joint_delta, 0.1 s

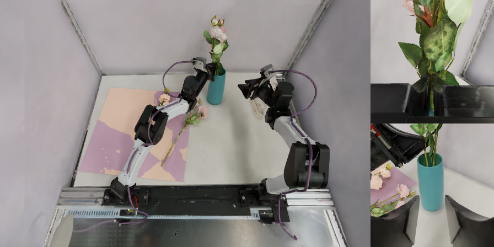R joints -4 84 52 30 -38 0, 442 -224 269, 81 58 -2, 58 -81 -1, 40. L joints -36 143 111 54 -1 -11, 576 -104 263, 77 -51 38, -61 -77 19, 3. Camera -180 22 962, 51 2 -86, 1 -100 -2

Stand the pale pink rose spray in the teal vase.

R500500500500500500501 L497501492515494499497
